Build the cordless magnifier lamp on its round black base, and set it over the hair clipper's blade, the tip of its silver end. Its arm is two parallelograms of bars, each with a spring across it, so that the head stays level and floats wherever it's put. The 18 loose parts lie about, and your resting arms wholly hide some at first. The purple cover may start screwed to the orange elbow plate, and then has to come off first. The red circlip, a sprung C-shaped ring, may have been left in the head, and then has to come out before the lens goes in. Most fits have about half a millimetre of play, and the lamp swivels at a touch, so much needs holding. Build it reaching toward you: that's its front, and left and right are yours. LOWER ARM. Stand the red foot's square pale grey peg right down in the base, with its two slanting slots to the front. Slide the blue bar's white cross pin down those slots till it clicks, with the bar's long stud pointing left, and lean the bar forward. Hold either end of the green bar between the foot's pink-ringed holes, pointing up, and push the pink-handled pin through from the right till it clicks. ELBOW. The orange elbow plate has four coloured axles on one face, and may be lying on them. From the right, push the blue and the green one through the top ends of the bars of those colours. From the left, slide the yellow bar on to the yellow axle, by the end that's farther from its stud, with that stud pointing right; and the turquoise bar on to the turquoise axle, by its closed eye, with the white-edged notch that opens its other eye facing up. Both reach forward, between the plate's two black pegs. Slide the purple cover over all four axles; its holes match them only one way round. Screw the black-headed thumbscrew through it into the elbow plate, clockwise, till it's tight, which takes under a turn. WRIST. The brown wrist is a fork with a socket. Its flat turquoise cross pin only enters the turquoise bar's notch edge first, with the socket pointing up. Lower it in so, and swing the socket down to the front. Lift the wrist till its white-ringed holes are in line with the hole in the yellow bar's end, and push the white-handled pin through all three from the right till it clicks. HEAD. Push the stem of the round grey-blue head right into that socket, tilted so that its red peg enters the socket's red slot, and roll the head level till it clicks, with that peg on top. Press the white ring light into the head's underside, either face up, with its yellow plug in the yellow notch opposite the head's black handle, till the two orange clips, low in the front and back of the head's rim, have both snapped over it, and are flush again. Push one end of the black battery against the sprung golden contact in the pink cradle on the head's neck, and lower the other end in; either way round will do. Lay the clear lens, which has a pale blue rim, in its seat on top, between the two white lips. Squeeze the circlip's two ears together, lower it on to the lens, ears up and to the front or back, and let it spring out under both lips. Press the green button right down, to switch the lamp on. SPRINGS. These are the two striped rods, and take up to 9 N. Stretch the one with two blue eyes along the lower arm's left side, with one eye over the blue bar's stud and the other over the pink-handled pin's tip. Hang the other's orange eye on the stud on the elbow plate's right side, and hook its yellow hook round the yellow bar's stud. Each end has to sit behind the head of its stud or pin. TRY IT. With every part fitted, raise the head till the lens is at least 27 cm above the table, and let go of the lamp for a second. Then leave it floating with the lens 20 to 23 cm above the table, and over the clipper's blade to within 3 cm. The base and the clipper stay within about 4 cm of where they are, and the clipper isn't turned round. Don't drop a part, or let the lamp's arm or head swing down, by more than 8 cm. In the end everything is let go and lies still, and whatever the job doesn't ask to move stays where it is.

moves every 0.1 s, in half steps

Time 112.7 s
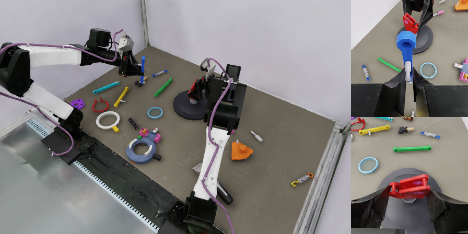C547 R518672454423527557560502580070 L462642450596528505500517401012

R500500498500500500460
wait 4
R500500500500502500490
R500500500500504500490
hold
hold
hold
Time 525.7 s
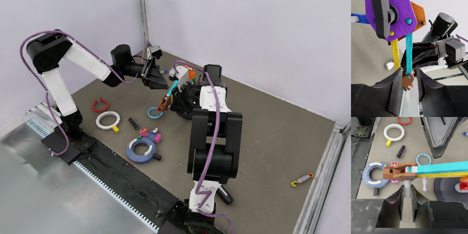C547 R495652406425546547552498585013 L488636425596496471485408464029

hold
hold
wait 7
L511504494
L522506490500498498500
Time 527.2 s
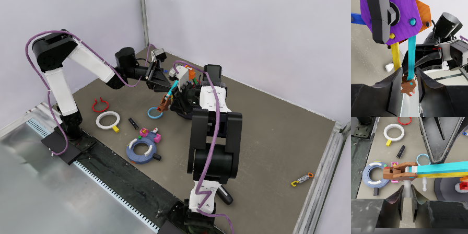C547 R495652406425546547552498585013 L492638423596496471485408465029

L521488498504498493500
L521490498503498495500
L519490498
L515490499
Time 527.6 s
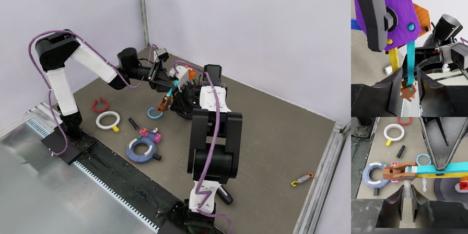C547 R495652406425546547552498585013 L495637422596495471484408464029

L508492500
L506494501
L504494501
L504496501
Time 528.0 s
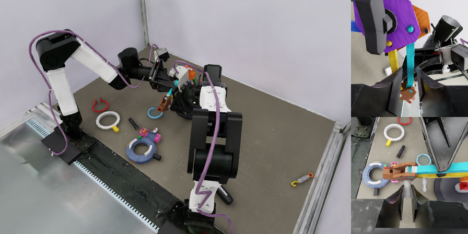C547 R495652406425546547552498585013 L496637422596495471484408464029

L504496501
L502496500
L502496500
hold
hold
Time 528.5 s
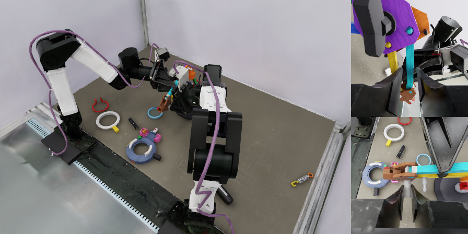C547 R495652406425546547552498585013 L496637422596494472484408464029

L500498500502500498472
L498500500502500500472
L500500500502500500482
L498500500502500500490
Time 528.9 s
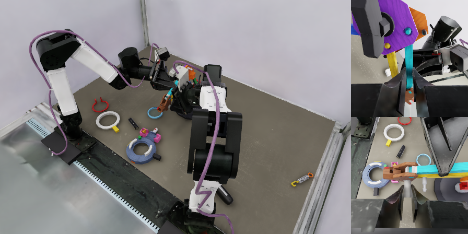C547 R495652406425546547552498585013 L496637422596494472483409463012

L498502500500500500490
L498502500500500500490
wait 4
R500500500500500500518
R500500500500500500518
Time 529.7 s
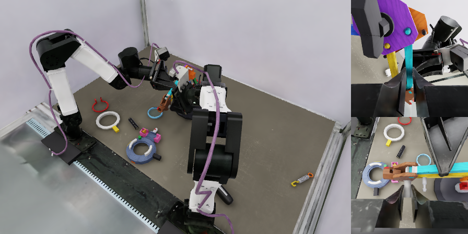C547 R495652406425546547552498585021 L496637422596494472483409463012

R500500500500500500517
hold
hold
hold
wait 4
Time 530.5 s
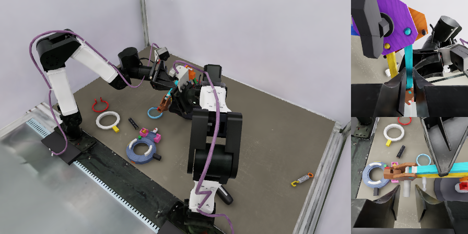C547 R495651406425546547552498585030 L496637422596494472483409463012

hold
R522494482 L497500504500502502490
R544488462500500502500 L493500505500504500490
R545486458 L493500507
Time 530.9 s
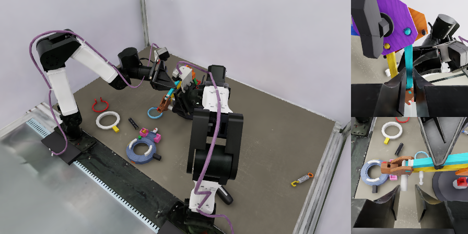C547 R500651405426547549554498584030 L496637422596494471483409463012

R514508444501496506500 L493500507500504502490
R474532436502490511500 L493500507498506502490
R452562425501488515500 L493498507498506502490
R457560440499490514500 L494498507498506502490
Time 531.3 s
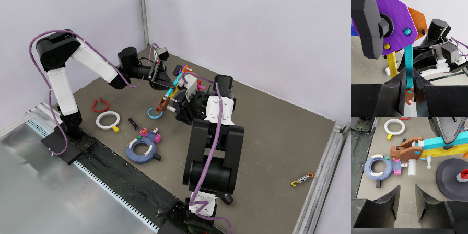C547 R501655397425544550554497584030 L495637422595494469482409463012

R457558450501490515508 L495498505498506502490
R455556458505492515508 L494498507498506502490
R450568447505492517506 L494496507498506502490
R458552455503492515500 L496496507498506502490
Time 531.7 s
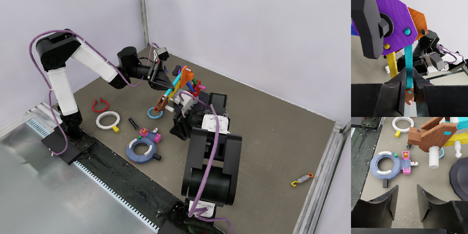C547 R496665390422540548552499585037 L494637422594494467482409463012

R459546461505492515500 L498496508498506502490
R459546461507494516500 L498494510496506501490
R453562450505492517500 L498494510496506501490
R460550455501494515500 L500492512
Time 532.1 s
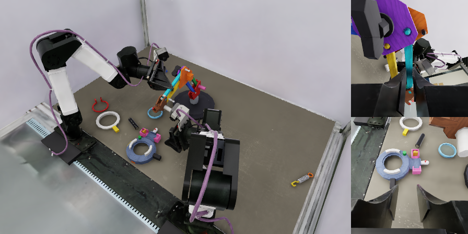C547 R491674384419534548551500586037 L493637422593495465481409464012

R468534467504494511500 L500492512
R471528472504494511500 L502492513
R471536463502494511500 L502492511
R471540461498494512500 L502492511498504502490
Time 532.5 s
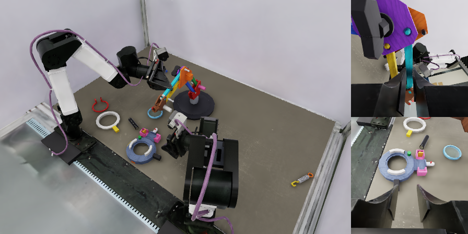C547 R488676382418530548550497587037 L493637423593495464481408464012

R474534466496496509500 L502492511
R479526471496496507500 L502492511
R481524472496496507500 L502492511
R482526470494496507500 L502494509
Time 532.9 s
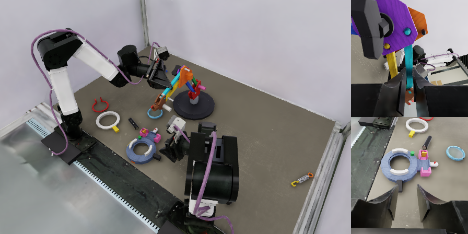C547 R487679381417527549550496587037 L493637423592495462481408466012

R480532465493496507500 L501496506
R480530465493494507500 L501498504
R484524470493496505500
R487518475493496505500
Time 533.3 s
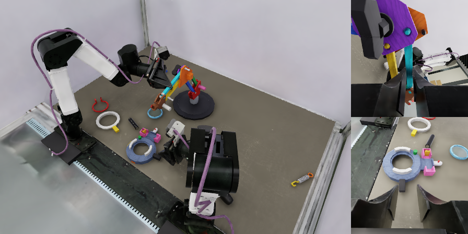C547 R486681379416526548549496587037 L493637424592495462481408466012

R487516475493496505500
R489518473491496504500
R488520471489496504500
R488520471487496503500
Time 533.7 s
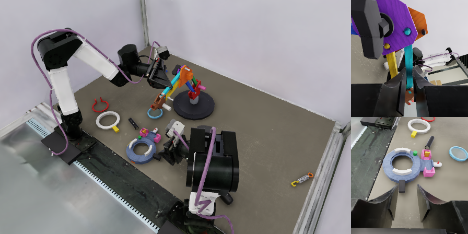C547 R485681379416525548549496587037 L493637424592495462481408466012

R489518473489496504500
R495512485493498503500
R498506491
hold
